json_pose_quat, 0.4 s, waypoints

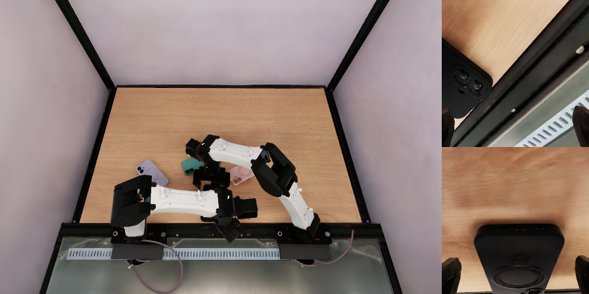R 180 40 33, -27 2 -96, -6 -100 0, 93. L 30 -4 63, 0 0 -100, -76 -65 0, 93. Camera -162 10 962, 49 -1 -87, 0 -100 1
{"right": {"position": [0.180, 0.040, 0.033], "rotation": [0.005, -0.990, 0.028, 0.139], "gripper": 0.093}, "left": {"position": [0.030, -0.004, 0.063], "rotation": [0.002, 0.909, -0.418, 0.000], "gripper": 0.093}}

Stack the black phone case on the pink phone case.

{"right": {"position": [0.178, 0.039, 0.017], "rotation": [0.000, -0.989, 0.033, 0.142]}, "left": {"position": [0.030, -0.005, 0.057], "rotation": [-0.004, 0.912, -0.410, -0.004]}}
